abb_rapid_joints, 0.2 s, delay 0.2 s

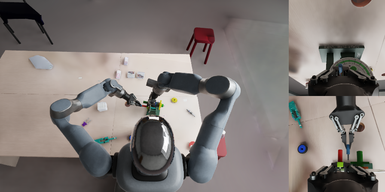R joints 64 72 -110 93 94 -30 -35, 453 2 183, -8 33 -94, 97 -18 -14, 16. L joints -26 -44 76 -81 131 -1 -57, 483 55 121, -12 -71 -70, 98 -19 3, 10. Camera -116 27 1247, 52 0 -85, 2 -100 1
T_ROB_R: MoveAbsJ [64.0,71.7,-110.3,93.1,94.2,-30.2,-34.8], vmax, fine, tool0;
T_ROB_R: g_MoveTo 15.7;
T_ROB_L: MoveAbsJ [-25.7,-44.3,75.9,-80.8,130.7,-1.3,-56.9], vmax, fine, tool0;
T_ROB_L: g_MoveTo 10.1;

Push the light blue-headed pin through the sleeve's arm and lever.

T_ROB_R: MoveAbsJ [65.4,74.2,-113.6,92.0,96.2,-27.4,-36.2], vmax, fine, tool0;
T_ROB_R: g_MoveTo 0.0;
T_ROB_L: MoveAbsJ [-25.5,-44.6,75.9,-80.8,130.7,-1.2,-56.8], vmax, fine, tool0;
T_ROB_L: g_MoveTo 0.0;
